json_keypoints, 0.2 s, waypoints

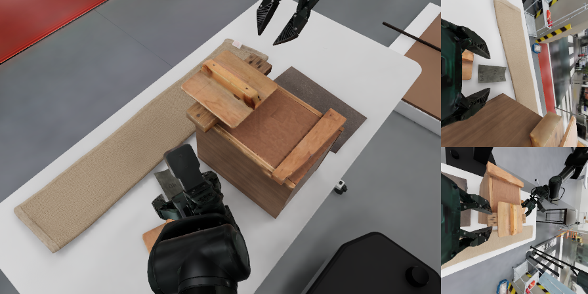R 550 -98 286, 6 69 -72, 100 -3 6, 38. L 530 213 66, 67 -18 -72, -27 -96 0, 84. Camera 234 389 780, 36 -38 -85, -73 -68 0
{"right": {"points": [542.3, -180.7, 372.6, 520.7, -97.3, 284.1, 579.0, -98.8, 287.8]}, "left": {"points": [450.5, 234.7, 152.8, 516.5, 162.8, 65.8, 544.3, 262.9, 66.2]}}

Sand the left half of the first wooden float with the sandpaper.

{"right": {"points": [549.1, -171.5, 374.7, 523.7, -90.8, 284.8, 581.4, -89.7, 288.1]}, "left": {"points": [450.6, 234.6, 154.7, 517.0, 162.6, 68.1, 544.9, 262.7, 68.5]}}
